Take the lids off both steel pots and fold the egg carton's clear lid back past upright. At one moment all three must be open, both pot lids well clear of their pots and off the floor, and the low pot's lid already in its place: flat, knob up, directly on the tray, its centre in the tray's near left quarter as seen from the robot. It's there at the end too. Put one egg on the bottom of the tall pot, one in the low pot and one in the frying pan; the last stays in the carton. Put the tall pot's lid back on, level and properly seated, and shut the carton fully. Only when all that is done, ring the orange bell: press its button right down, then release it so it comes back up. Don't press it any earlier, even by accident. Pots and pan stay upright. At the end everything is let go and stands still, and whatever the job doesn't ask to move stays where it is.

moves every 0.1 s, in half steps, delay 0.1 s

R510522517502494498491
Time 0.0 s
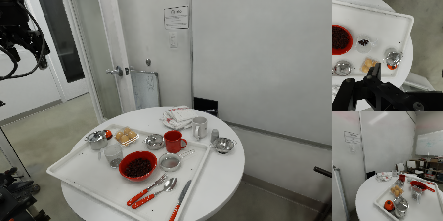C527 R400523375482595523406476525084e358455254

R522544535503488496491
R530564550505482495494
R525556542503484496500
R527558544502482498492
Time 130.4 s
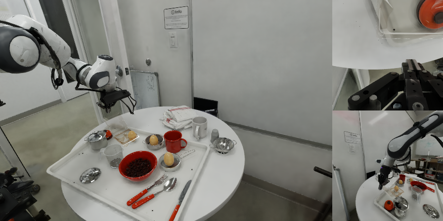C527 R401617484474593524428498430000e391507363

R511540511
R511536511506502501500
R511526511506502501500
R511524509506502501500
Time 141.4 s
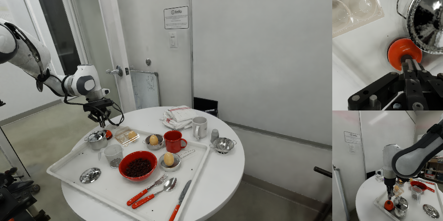C527 R396629465500600499407500463000e375505365

R499520510
R499520510
R499518510
R499520510
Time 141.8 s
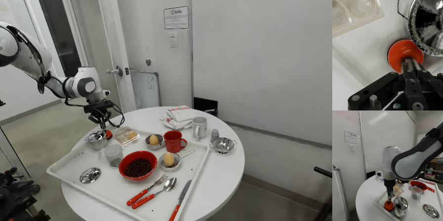C527 R396632465501600498407500463000e375507366

R498520512
R496518512
R496518512506500503500
R496518512506500503500
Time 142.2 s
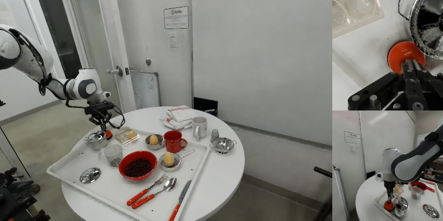C527 R397634464501600498407500463000e375508366

R496518512506500503500
R496518514506500503500
R496518514506500503500
R496518514506500503500
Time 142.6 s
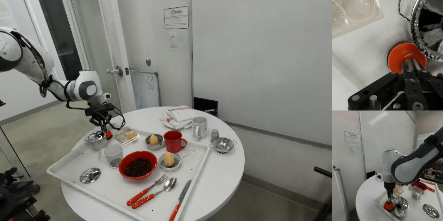C527 R397636464501600497407500463000e376510366

R496518512506500503500
R496520512506500503500
R497524510505500505500
R497528510505500505500
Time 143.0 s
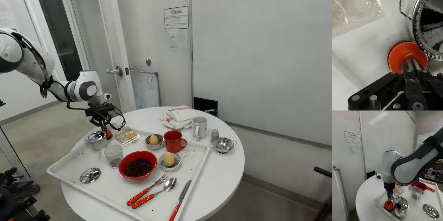C527 R397636465501600498407500463000e376511367

R495532509506500503500
R500500500500500500500
hold
hold
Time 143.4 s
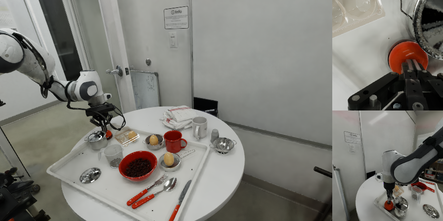C527 R397636465501600498407500463000e376511367

hold
R498466500
R498430500
R497388490500500502540
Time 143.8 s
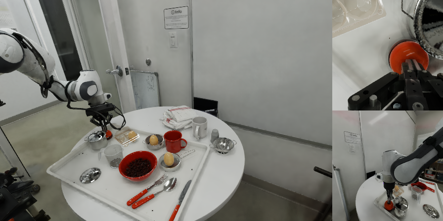C527 R397635466501600498407500463000e376509366

R495354479500500502540
R492340453500500502540
R488340426498500502540
R486388425496500501540
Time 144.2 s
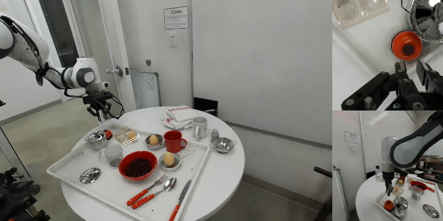C527 R398615467501600500407500463027e376498362

R485434433496500501540
R489474448498500500540
R493496461498500500540
R496502471500500500532
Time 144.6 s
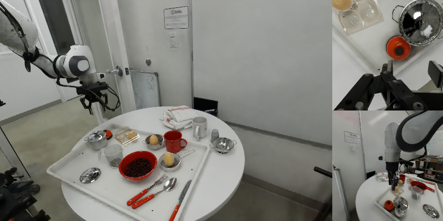C527 R396607461500600498407499463057e375489358

R497498479500500498524
R496494485502500498515
R495492489502500500507
R497494492
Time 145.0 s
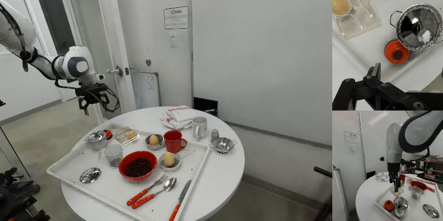C527 R396607459501600498407500463085e375487357

R499498496
hold
R500504502
R499504504
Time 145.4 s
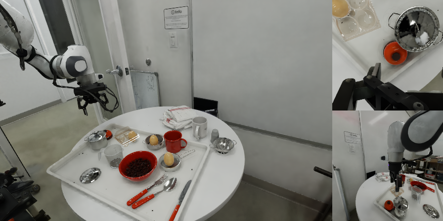C527 R396606458500600498407500463085e374485356

R499504506
R501504506
R501504506
R501504506
R501504506
R501504506
R501504506
R499504506
R499504506
R499502506
R499502506
R499502504
hold
